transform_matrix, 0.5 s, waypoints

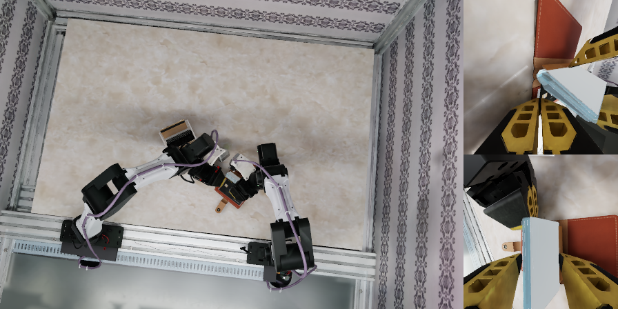R 211 -155 39, -9 54 -84, 77 -50 -40, 52. L 215 -92 16, -26 -65 -71, -28 -65 70, 0. Camera 55 -150 1451, 18 2 -98, 11 -99 0
right matrix: 0.634 0.768 -0.094 0.211 0.682 -0.497 0.536 -0.155 0.365 -0.404 -0.839 0.039; gripper: 0.052
left matrix: 0.922 -0.282 -0.264 0.215 -0.386 -0.652 -0.652 -0.092 0.012 0.704 -0.710 0.016; gripper: 0.000

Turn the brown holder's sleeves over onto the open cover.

right matrix: 0.630 0.770 -0.103 0.206 0.687 -0.490 0.537 -0.154 0.363 -0.409 -0.837 0.048
left matrix: 0.925 -0.270 -0.268 0.212 -0.380 -0.670 -0.638 -0.087 -0.007 0.692 -0.722 0.011
